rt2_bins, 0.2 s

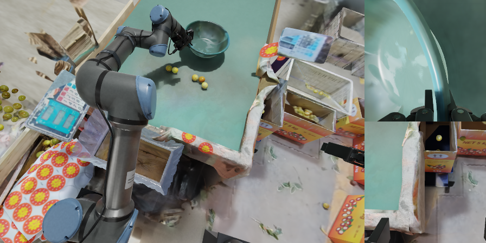R 377 -367 826, 49 1 -87, -3 -100 -2, 87. L 948 157 495, 46 -43 -78, -55 55 -63, 12. Camera 146 36 1240, 40 3 -91, 28 -95 9

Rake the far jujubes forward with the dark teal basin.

0 128 128 128 128 128 128 0 128 128 128 128 128 128 255
